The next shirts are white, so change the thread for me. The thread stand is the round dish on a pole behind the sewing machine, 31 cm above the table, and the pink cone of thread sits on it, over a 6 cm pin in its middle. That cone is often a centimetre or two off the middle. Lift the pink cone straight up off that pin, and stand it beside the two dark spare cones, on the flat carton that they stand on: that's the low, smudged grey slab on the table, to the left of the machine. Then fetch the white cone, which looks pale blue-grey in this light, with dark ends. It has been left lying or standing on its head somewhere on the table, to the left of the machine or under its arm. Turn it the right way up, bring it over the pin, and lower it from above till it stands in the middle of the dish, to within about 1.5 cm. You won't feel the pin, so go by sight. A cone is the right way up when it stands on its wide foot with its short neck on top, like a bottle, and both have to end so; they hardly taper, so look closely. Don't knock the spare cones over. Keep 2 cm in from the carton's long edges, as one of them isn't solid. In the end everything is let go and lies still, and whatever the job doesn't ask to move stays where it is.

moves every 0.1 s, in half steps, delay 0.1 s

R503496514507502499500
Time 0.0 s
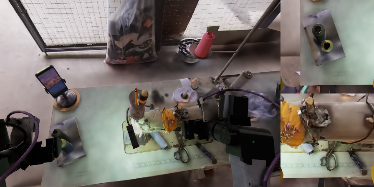C558 R559640305494589545599499514093 L424640286496588547599497513093

R505492528515504500500
R512478555531506498500
R517468577546510500500
R524448597561514500500
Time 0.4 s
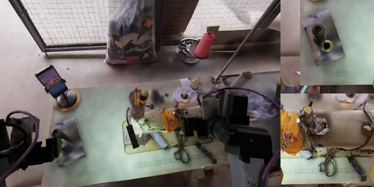C558 R559640310495586551599498514093 L424640286496588547599497513093

R530428608574518499500
R533412612582520500500
R537402613586520502500
R541404613586522502500
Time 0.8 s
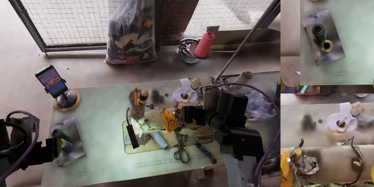C558 R562637325498569572600495508093 L424640286496588547599497513093

R544404612584522501500
R545408610584522503500
R549410610582522502500
R549416610579522503500
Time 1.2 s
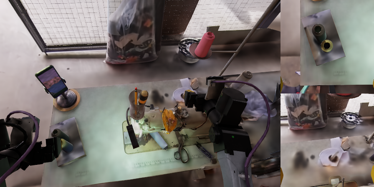C558 R566631340504542591600494499093 L424640286496588547599497513093

R548422607574520505500
R542420596563516505500
R539416584555514504500
R531424561542512503500
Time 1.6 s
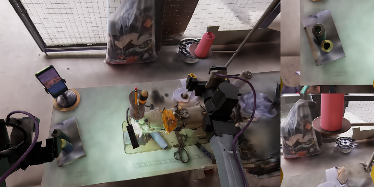C558 R570629356509520598600496492093 L424640286496588547599497513093

R524422545534510501500
R521426522528508501500
R518436510523506501500
R516450504518506503500
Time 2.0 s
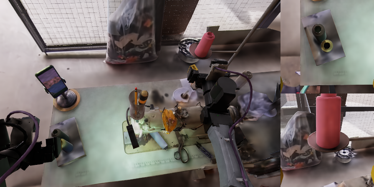C558 R573625364511509599599497489093 L424640286496588547599497513093

R514460502514506502500
R514462502514506504500
R514462502514506504500
R512466503512504503500
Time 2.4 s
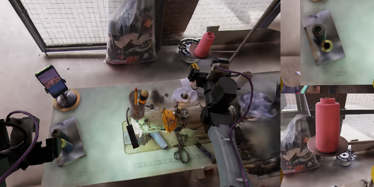C558 R573624364511507599599498489093 L424640286496588547599497513093

R510478502508504501500
R506492502
hold
R499506502
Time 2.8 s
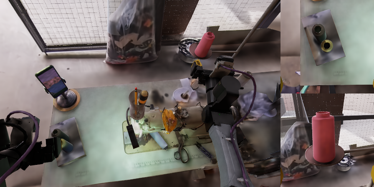C558 R575619365514501599599500486093 L424640286496588547599497513093

hold
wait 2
R497504516
R499504534
R493514569498496499500
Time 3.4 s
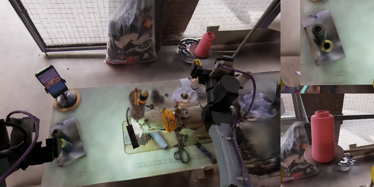C558 R575619366514502599599500486093 L424640286496588547599497513093

R486524594498494499500
R486526600498494499500
R486522596500494500500
R484508578
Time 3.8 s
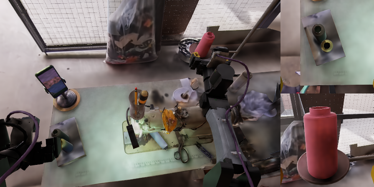C558 R577623381514503599599500486093 L424640286496588547599497513093

R486496564
R488496549
R487504540
R490520535491496501500
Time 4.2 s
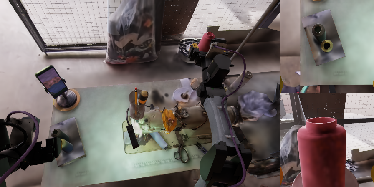C558 R577621392513498599599500487093 L424640286496588547599497513093

R493528532489496500500
R497532527488498502500
R500532522488498502500
R496530514488498502500
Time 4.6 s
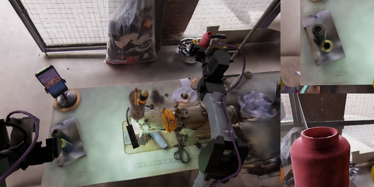C558 R578620396513497599599500487093 L424640286496588547599497513093

R492528508489498500500
R491526505489498500500
R491526505489498500500
R491526505491498501500
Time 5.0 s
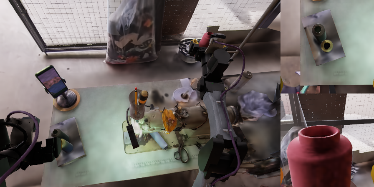C558 R578621397513498599599500487093 L424640286496588547599497513093

R491526505491498501500
R491524505491498501500
R496520505493498501500
R497514503
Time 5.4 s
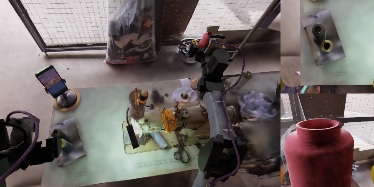C558 R578622397513500599599500487093 L424640286496588547599497513093

R497504501
R496494498
R496494498
R496494498
R498494499
R498494499
R498494499
R498494499
R498494499
R498494499
R498494499503500499460
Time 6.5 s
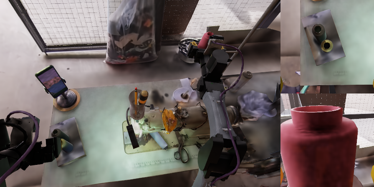C558 R578625397513503599599500487093 L424640286496588547599497513093

R498494499503500499460
R498494499501500498466
R501494498501500498486
R501494498501500498488
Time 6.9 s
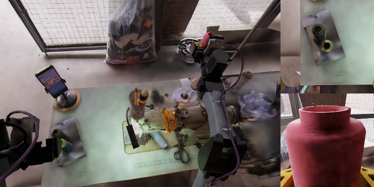C558 R578625397513503599599500487053 L424640286496588547599497513093

R501494498501500498488
R501494498501500498488
R501496498
R501496498
R501496498
R501496498
R501496498
R501496498
R500496500
R501496498
R500496500
hold
R501496498
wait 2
R500480500
R500464500
R500434500
R500420500
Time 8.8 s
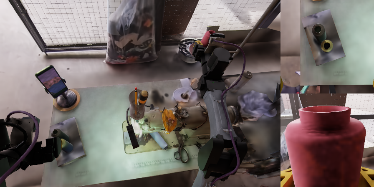C558 R578620397513502599599499487053 L424640286496588547599497513093

R500430504
R501456509490500502490
R495490502482496501490
R489512491475494498490
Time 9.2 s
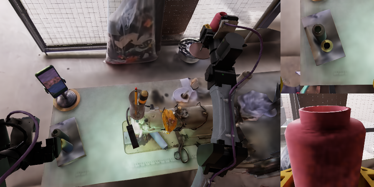C558 R577598395513493599599499487053 L424640286496588547599497513093

R467510460473486491490
R446488432476476485490
R422460397483468480490
R402418361494462478490
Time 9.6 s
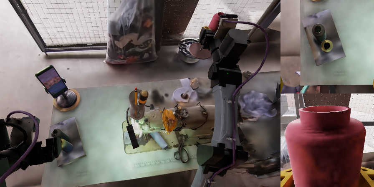C558 R575600391508506599599493492053 L424640286496588547599497513093

R389392342505458478490
R384392338509456478490
R387420346509456480490
R391454356504458480490
